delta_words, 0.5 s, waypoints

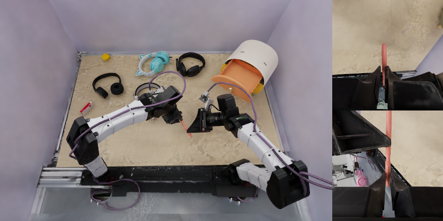R 99 825 328, -84 52 16, 54 79 29, 9. L 53 826 383, 35 87 35, 77 -48 41, 9. Camera 984, -1 89 46, 100 1 0

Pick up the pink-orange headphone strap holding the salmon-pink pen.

R left 8 up 2 away 12 tipaway 1 cw 1 tipleft 1 close 9 L right 5 up 1 near 10 tipnear 1 tipright 1 close 9
